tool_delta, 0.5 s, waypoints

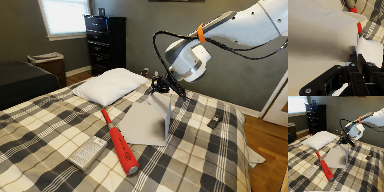R 68 379 684, -61 76 23, -78 -63 4, 9. Camera 648, 3 52 86, 100 -6 0

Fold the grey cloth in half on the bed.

R505520576496502499491
